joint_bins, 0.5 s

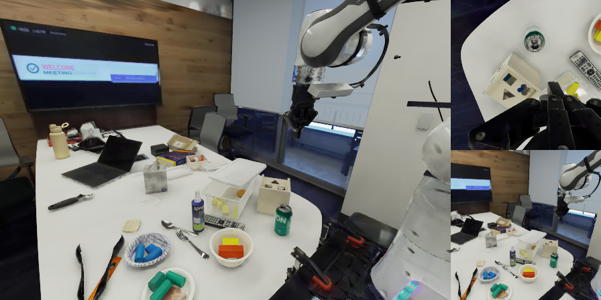R joints -9 -30 -5 -154 -8 129 6, 375 -106 436, 7 -8 -99, 28 96 -5, 0. Camera 43 505 609, 71 -62 -34, -65 -76 3

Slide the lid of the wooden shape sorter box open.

122 168 125 140 132 153 149 0
